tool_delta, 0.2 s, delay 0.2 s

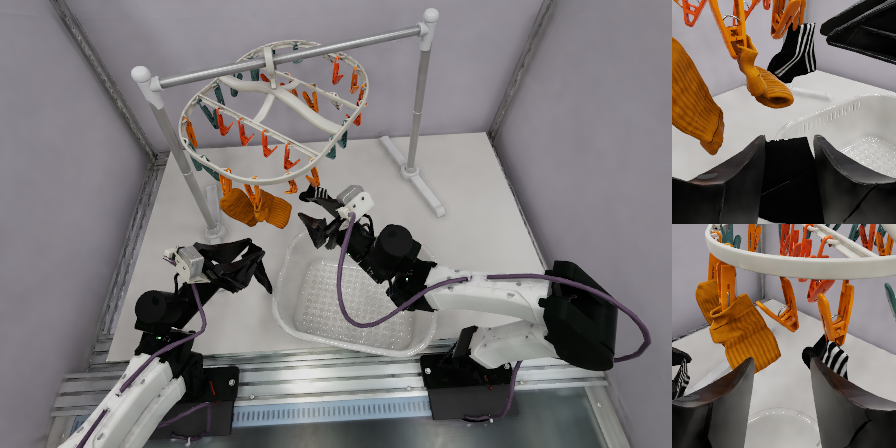R -60 575 430, -69 -21 69, 71 -3 70, 41. L -194 637 378, 66 -29 69, 72 -3 -70, 38. Camera 881, -2 83 56, 100 3 0

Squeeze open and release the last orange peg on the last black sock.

R510496501502503503501 L522510501495509501462
